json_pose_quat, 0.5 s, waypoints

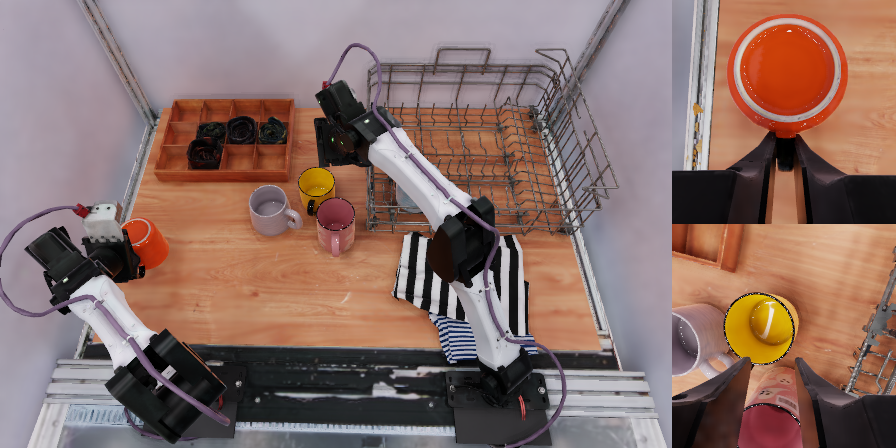R 452 36 170, 55 29 -78, 28 -95 -16, 35. L 223 444 132, 77 4 -63, 5 -100 0, 13. Camera -166 -1 948, 50 3 -86, 2 -100 -2
{"right": {"position": [0.452, 0.036, 0.170], "rotation": [0.120, -0.938, -0.109, -0.307], "gripper": 0.035}, "left": {"position": [0.223, 0.444, 0.132], "rotation": [0.011, -0.904, -0.024, -0.427], "gripper": 0.013}}

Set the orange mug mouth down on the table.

{"right": {"position": [0.449, 0.030, 0.124], "rotation": [0.051, -0.949, -0.145, -0.276]}, "left": {"position": [0.220, 0.435, 0.120], "rotation": [-0.004, -0.902, -0.005, -0.431], "gripper": 0.000}}
